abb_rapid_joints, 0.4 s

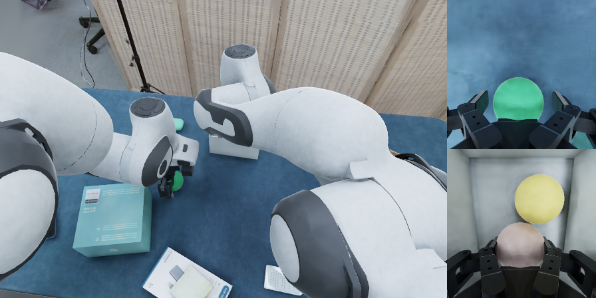R joints 19 53 6 -76 -6 127 -19, 675 54 51, -1 0 -100, 1 -100 0, 51. L joints -2 23 -2 -135 2 157 36, 507 213 28, -1 0 -100, -100 -6 1, 85. Camera 155 -2 785, 54 10 -84, 17 -99 -1
T_ROB_R: MoveAbsJ [19.3,52.7,6.4,-75.6,-5.8,127.5,-18.7], vmax, fine, tool0;
T_ROB_R: g_MoveTo 50.7;
T_ROB_L: MoveAbsJ [-2.4,23.1,-1.6,-134.6,1.7,157.4,36.3], vmax, fine, tool0;
T_ROB_L: g_MoveTo 85.0;

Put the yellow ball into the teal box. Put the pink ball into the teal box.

T_ROB_R: MoveAbsJ [19.6,54.1,6.1,-74.7,-6.2,128.2,-18.4], vmax, fine, tool0;
T_ROB_R: g_MoveTo 10.6;
T_ROB_L: MoveAbsJ [-2.4,22.6,-1.5,-134.7,1.7,157.1,36.3], vmax, fine, tool0;
